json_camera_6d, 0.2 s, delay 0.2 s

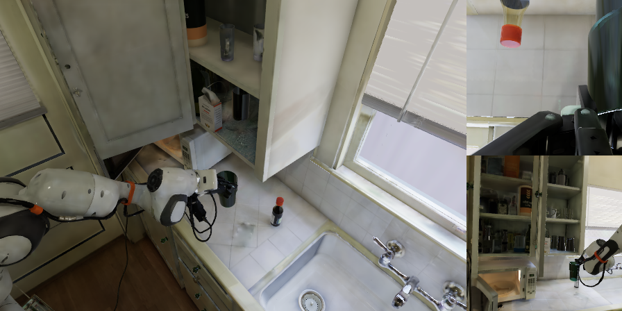R 0 116 1065, 66 13 74, -58 -54 61, 8. Camera 1098, 0 -74 -68
{"arm": {"position": [0.000, 0.116, 1.065], "rotation": [-0.479, 0.833, 0.275, -0.581, -0.536, 0.612], "gripper": 0.008}}

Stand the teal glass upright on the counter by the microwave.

{"arm": {"position": [0.001, 0.170, 1.101], "rotation": [-0.484, 0.822, 0.301, -0.570, -0.556, 0.604], "gripper": 0.000}}
